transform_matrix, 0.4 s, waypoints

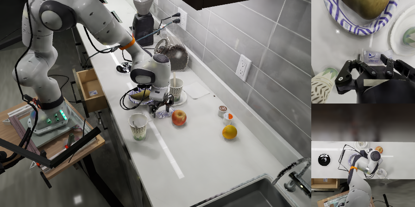R 396 -401 7, 2 0 -100, 98 -22 2, 78. Camera -191 -1013 876, 49 54 -68, 74 -67 0
matrix: 0.219 0.976 0.018 0.396 0.976 -0.219 0.001 -0.401 0.005 0.017 -1.000 0.007; gripper: 0.078

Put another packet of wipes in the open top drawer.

matrix: 0.226 0.974 0.020 0.379 0.974 -0.226 -0.009 -0.397 -0.004 0.022 -1.000 0.001; gripper: 0.077
